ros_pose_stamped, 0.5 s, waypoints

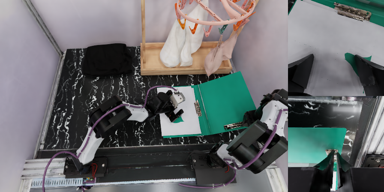R 147 -478 103, 2 -24 -97, -100 -4 -1, 6. L 287 -169 21, 32 -83 -45, -94 -35 0, 91. Camera -104 20 899, 48 -1 -88, -4 -100 -1
right_pose: {position: {x: 0.1473, y: -0.4779, z: 0.1028}, orientation: {x: 0.715, y: -0.688, z: 0.091, w: 0.081}}
right_gripper: {position: 0.0064}
left_pose: {position: {x: 0.2870, y: -0.1688, z: 0.0210}, orientation: {x: 0.701, y: -0.485, z: 0.431, w: 0.297}}
left_gripper: {position: 0.0908}

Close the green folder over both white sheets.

right_pose: {position: {x: 0.1417, y: -0.4677, z: 0.1348}, orientation: {x: 0.715, y: -0.690, z: 0.084, w: 0.077}}
right_gripper: {position: 0.0000}
left_pose: {position: {x: 0.2845, y: -0.1807, z: 0.0110}, orientation: {x: 0.715, y: -0.480, z: 0.421, w: 0.284}}
left_gripper: {position: 0.0912}
